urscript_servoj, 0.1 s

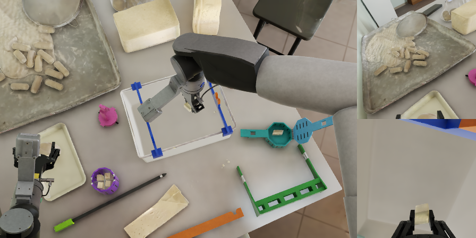R joints 95 20 -126 -66 34 28 59, 502 -142 51, 1 -5 -100, 99 15 0, 23. L joints -1 5 -11 -107 35 38 -46, 525 271 99, 81 -13 -57, -35 -89 -29, 66. Camera 181 27 968, 30 -12 -94, -38 -93 0
servoj([1.6539, 0.3426, -2.1943, -1.1460, 0.5923, 0.4869, 1.0328]) # right
rq_move(172) # right
servoj([-0.0121, 0.0861, -0.1898, -1.8757, 0.6142, 0.6635, -0.8036]) # left
rq_move(17) # left

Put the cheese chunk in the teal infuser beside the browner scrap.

servoj([1.7252, 0.3674, -2.1871, -1.1943, 0.5976, 0.5053, 1.0736]) # right
rq_move(187) # right
servoj([0.0070, 0.0309, -0.1980, -1.8275, 0.5210, 0.5029, -0.6269]) # left
rq_move(39) # left
